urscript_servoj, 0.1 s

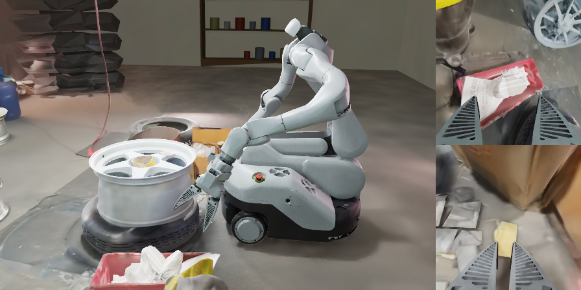R joints -37 -20 -27 -35 38 -14 -2, 484 -347 21, 50 -5 -87, -10 -100 0, 28. L joints 115 65 -42 -106 -142 0 40, 378 626 369, 49 24 -84, 87 -24 44, 118. Camera 109 1775 1073, 14 -93 -34, -99 -15 0
servoj([-0.6536, -0.3489, -0.4705, -0.6193, 0.6615, -0.2369, -0.0409]) # right
rq_move(196) # right
servoj([2.0156, 1.1284, -0.7405, -1.8489, -2.4743, 0.0076, 0.7001]) # left
rq_move(4) # left

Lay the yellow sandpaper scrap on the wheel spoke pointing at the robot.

servoj([-0.6521, -0.3480, -0.4705, -0.6170, 0.6615, -0.2370, -0.0404]) # right
rq_move(210) # right
rq_move(0) # left
